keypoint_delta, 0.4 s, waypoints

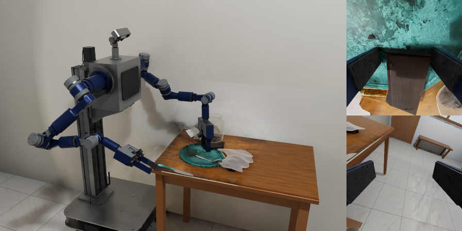R -103 752 1335, 87 38 -31, -21 -26 -94, 86. L 202 854 1776, 5 100 0, -25 1 97, 74. Camera 875, 0 34 94, 100 0 0

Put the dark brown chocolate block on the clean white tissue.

R500500500500500500500500500 L517498510507502450484500531
